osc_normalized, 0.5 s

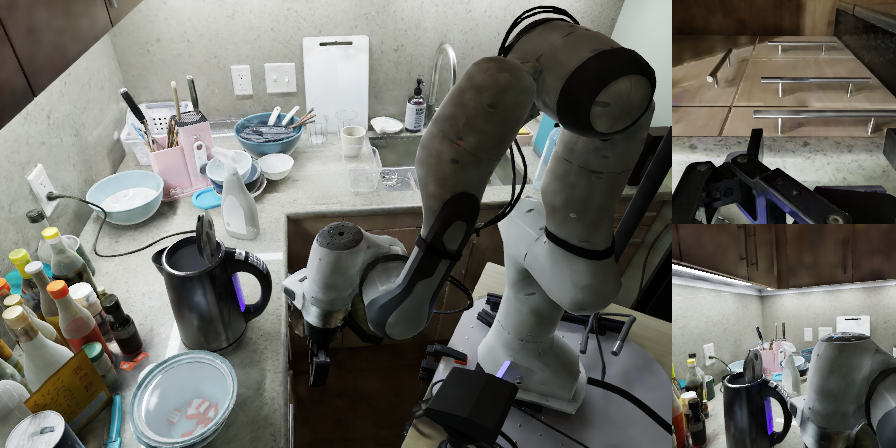R 344 266 212, 13 9 -99, -57 82 0, 88. Camera 51 690 984, 39 -68 -62, -87 -49 0

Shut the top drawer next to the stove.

[-0.001, 0.001, -0.003, 0.000, 0.000, 0.000, -1.00]
